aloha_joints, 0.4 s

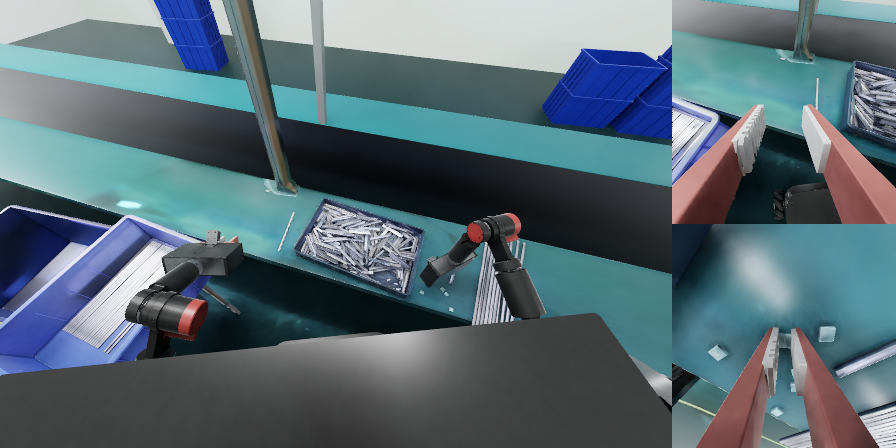R joints 113 -71 -100 -90 23 110 -12, 362 -357 12, -1 0 -100, 37 -93 0, 10. L joints -71 -101 134 -137 40 77 -15, 469 263 191, 78 -8 -61, -10 -99 1, 30. Torso joints 567. Base. Head -6 54. Camera 106 -7 743, 58 -5 -81, -9 -100 0
[-1.248, -1.763, 2.331, -2.395, 0.706, 1.349, -0.257, 0.43, 1.979, -1.242, -1.739, -1.569, 0.394, 1.923, -0.205, 0.14, 0.567, 0.000, 0.000, 0.000, -0.098, 0.947]

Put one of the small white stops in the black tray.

[-1.248, -1.763, 2.331, -2.394, 0.706, 1.349, -0.257, 0.42, 2.179, -1.339, -1.766, -1.565, 0.357, 2.130, -0.153, 0.00, 0.567, 0.000, 0.000, -0.001, -0.098, 0.946]
